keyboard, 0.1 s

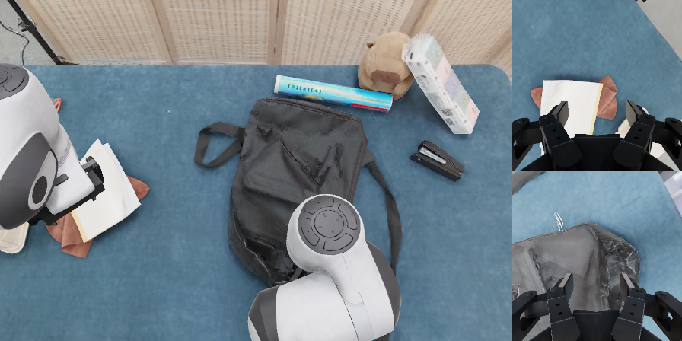R 101 744 113, 6 100 5, -53 8 -84, 55. L -330 664 185, -16 98 -15, -72 -22 -66, 68. Camera 884, 0 93 36, 100 0 0

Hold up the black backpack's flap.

-
